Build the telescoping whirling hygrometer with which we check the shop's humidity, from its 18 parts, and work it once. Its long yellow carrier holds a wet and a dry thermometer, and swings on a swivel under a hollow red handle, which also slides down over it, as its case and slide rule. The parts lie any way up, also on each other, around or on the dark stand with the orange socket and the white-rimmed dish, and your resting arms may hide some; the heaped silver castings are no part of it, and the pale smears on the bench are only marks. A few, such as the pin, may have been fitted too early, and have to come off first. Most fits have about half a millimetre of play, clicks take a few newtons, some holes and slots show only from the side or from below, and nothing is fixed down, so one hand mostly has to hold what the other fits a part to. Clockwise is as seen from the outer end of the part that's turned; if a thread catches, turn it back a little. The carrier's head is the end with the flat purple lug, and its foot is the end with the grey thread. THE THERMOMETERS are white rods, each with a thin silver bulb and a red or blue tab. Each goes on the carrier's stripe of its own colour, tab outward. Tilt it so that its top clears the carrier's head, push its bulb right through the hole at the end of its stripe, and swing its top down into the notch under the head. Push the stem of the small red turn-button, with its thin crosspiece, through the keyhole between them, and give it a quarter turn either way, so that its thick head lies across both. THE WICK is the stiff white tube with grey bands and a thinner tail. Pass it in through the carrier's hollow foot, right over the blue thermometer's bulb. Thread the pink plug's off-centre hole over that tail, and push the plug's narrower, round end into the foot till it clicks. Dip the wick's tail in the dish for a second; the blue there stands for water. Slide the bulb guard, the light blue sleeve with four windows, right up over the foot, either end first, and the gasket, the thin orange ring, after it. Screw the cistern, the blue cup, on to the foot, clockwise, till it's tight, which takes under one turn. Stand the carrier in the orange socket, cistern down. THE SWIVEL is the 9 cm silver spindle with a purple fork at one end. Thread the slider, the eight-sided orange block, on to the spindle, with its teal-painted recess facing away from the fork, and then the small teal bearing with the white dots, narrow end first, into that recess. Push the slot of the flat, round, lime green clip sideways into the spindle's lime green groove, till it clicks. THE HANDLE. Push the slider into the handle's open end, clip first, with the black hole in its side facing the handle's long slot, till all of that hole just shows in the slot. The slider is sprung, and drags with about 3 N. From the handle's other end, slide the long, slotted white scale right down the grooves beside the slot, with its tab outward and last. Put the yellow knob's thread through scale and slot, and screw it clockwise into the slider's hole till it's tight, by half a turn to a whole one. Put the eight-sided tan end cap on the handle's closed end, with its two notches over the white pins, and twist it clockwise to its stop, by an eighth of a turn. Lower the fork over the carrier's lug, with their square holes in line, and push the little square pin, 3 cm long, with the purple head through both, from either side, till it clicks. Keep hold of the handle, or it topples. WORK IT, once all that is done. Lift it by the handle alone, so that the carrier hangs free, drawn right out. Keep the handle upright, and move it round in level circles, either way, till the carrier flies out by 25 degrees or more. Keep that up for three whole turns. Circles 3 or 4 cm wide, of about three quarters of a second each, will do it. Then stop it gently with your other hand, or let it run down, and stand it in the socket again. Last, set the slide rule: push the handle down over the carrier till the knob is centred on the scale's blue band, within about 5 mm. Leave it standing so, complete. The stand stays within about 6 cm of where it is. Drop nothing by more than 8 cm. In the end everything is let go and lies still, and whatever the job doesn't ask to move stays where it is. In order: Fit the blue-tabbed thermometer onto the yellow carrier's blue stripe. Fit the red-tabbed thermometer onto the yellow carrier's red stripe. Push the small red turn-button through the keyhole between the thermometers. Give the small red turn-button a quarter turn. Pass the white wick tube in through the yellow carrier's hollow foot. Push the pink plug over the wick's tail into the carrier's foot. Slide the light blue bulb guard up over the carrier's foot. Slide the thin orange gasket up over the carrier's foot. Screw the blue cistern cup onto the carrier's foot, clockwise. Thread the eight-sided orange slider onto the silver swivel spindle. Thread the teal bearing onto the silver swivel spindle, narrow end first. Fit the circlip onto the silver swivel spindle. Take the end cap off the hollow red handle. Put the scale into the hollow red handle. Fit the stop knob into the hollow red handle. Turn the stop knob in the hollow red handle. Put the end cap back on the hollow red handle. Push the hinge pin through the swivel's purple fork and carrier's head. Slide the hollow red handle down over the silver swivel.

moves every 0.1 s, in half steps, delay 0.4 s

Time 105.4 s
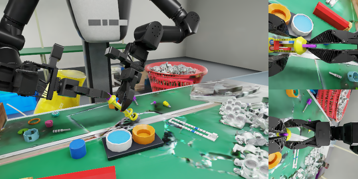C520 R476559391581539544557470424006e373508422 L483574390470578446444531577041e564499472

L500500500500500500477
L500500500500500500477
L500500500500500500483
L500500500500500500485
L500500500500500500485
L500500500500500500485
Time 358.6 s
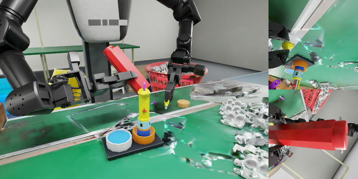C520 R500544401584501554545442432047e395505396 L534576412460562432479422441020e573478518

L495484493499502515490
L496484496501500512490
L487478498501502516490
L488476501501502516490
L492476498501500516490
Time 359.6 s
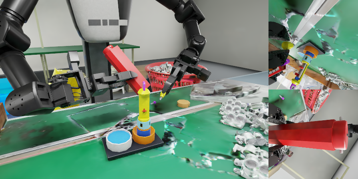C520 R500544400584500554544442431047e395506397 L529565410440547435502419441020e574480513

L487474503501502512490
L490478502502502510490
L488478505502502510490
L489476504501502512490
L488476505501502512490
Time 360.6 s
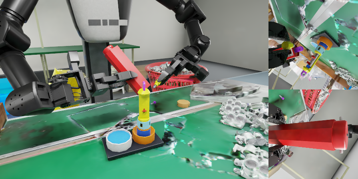C520 R500544401584500554545442432047e395506398 L522552410430532437518422440020e575480512

L491486504501502507490
L496494503
L494498499
L491500496
L490498493
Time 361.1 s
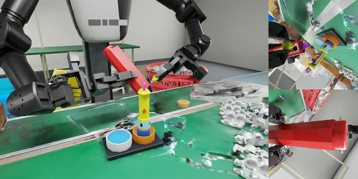C520 R500544400584500554544442431047e395507398 L520548411427528438523424439020e575480511

L490498493499500502490
L490498493
L491498496501500503490
L491498496
L491498496
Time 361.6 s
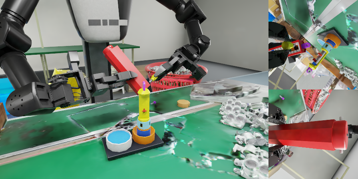C520 R500544400584500554544442431047e395507399 L519547410427528438523424439020e575480511

L492498494499500502490
L492498494
L491498496501502503490
L491498496
L494498495
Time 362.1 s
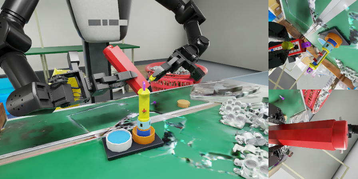C520 R500544400584500554544442431047e395507399 L517547408426527438524424439020e574482511

Re503506508 L494500495499500502490
Re502506510 L493498496
L496500498
hold
hold
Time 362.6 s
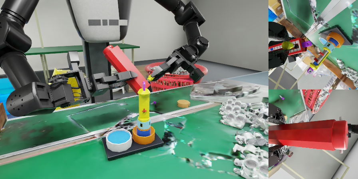C520 R500544401584500554544442431047e395507399 L515547407426526438525425439020e574483510

hold
hold
hold
hold
hold
L496502498
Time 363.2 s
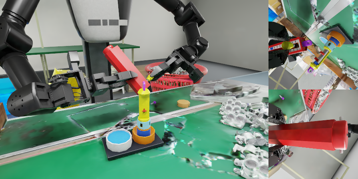C520 R500544400584500554544442431047e395507400 L514547407425525438525425439020e573484510

L494502495501502503490
L494502495
L496502491
L493502492
L495502493
L497500496
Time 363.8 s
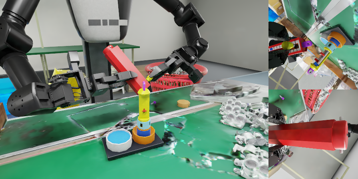C520 R500544400584500554544442431047e395507400 L514547406425525439525425438020e573485509

hold
hold
hold
L499500497
L497500496
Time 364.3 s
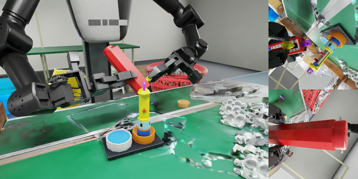C520 R500544400584500554544442431047e395507400 L513547405425525439525425438020e572487508

L496502496
L494502495
L493504492
L493504492
L496504496
L497504496
L496504496
L496504496
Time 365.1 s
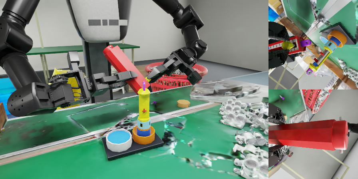C520 R500544400584500554544442431047e395507400 L511548403425524439526425439020e571488508

L496502496
L496502498
L500500500
hold
hold
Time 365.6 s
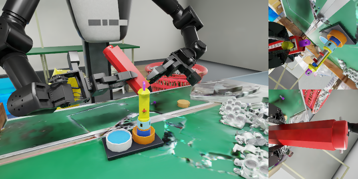C520 R500544400584500554544442431047e395507400 L510549402425525439525425439020e571489507

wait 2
L498500499501498498490
L499502497472512470490
L498502499443528440490
R502496501 L503496495434534431490
R503494499 L503494495433534433490
R503494499 L501494494433534433490
R502494501 L500494496433534433490
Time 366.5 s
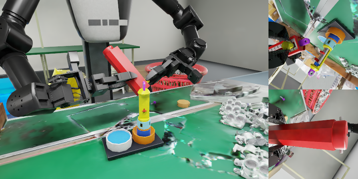C520 R500545400584501554545443431047e395507400 L510550403425529441502411454020e572488508

R502496501 L499494497433534433490
R501496503 L498496499433532433490
R500496504 L498496499433532433490
R499498506 L496498503435534434490
R499500506 L496498503435534434490
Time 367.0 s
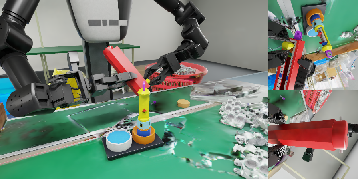C520 R500544400585500553544443431047e395507400 L510549402428541443440423520019e574483510

R499500506 L496498503435534434490
R499502506 L496500503437534435490
R501502507 L496500503437532435490
R501502507 L496500503435532434490
R501502507 L496500503435534434490
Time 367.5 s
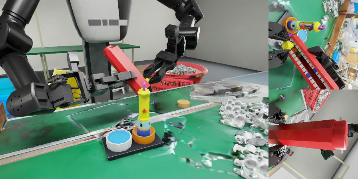C520 R500544399585500553543442431047e395507400 L510549401438546437428499570019e575478514

R499502506 L496500503455526452490
R500502504 L497500501472516470490
R500502504 L497500501475512474490
R500500504 L497500501474512476490
R500500504 L497498501476514477490
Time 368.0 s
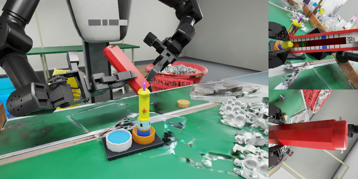C520 R500544400585500553543442431047e395507400 L510549401445542428467568566019e576477514

L497498501477514475490
L498498499475512474490
L497498501474512476490
L497500501476514477490
L498500499477514475490
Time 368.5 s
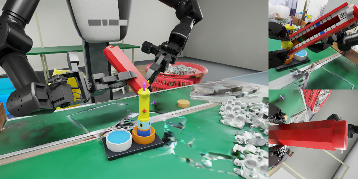C520 R500544400585500553544442431047e395507400 L509549401446538425497588548019e576477514

L498500499475512474490
L496500500474512476490
L497500501476512477490
L498500499477512475490
L498500499475512474490
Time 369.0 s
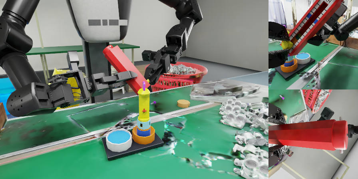C520 R500544400584500553544442431047e395507400 L509549401445534424524594524019e576477514

L498500499474512476490
L498500499476512477490
L498500499477512475490
L498500499475514474490
L498500499474514476490
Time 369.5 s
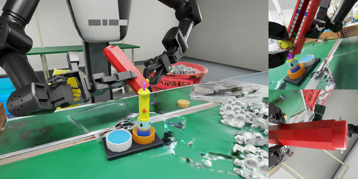C520 R500544400584500554544442431047e395507400 L509549401443529423547588499019e575479514

L498500499474512476490
L498500499475512474490
L498500499487506487490
hold
hold
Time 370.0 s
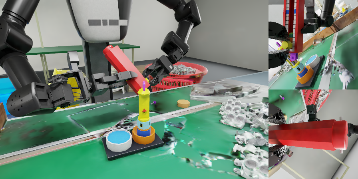C520 R500544400584500554544442431047e395507400 L509549401440525424564571473019e574480513

hold
L498500499500500500514
L498500499500500500514
L498500499500500500511
R500504496
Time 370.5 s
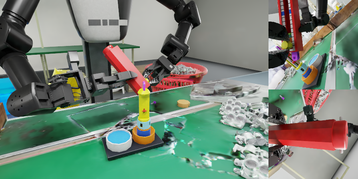C520 R500544400584500554544442431047e395507400 L509549401440524424568565467019e574481513

R500504496
R500502496
hold
L500500500530484529500
L500500500560468559500
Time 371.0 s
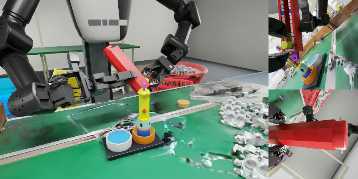C520 R500544401584500554544442431047e395507400 L509549401440524424568566467032e574481513

L496494504567466567500
L498496504567466567500
L499494502567466567500
L500494500567466567500
L501494498567464567500
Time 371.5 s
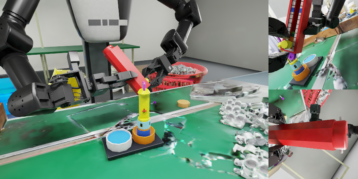C520 R500544401584500554544442431047e395507400 L509550401445531422542590506032e575479513

L501496498567464567500
L501496498567464567500
L504496497566464565500
L504496497566464565500
L504496497568464565500
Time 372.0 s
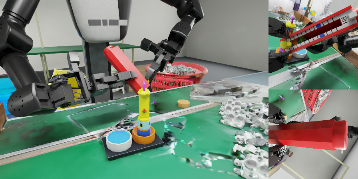C520 R500544400584500554544442431047e395507400 L508549401445545429471570566032e577475512

L504496496567464567500
L504494493565464566500
L508500493568464565500
L507500495568464565500
L507500495537480537500
